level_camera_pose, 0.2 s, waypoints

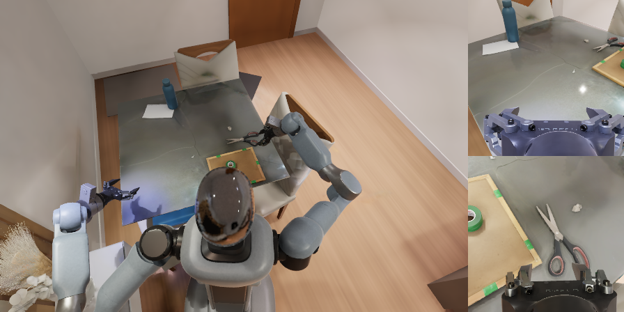R 130 1094 832, -44 84 33, 25 -23 94, 62. L -469 995 510, 31 60 74, 92 2 -40, 103. Camera 1198, 0 83 55, 100 0 0
R533774458456584533525477594062 L383749378531560574592502460103

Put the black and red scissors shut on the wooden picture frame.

R528776464459587526516479596062
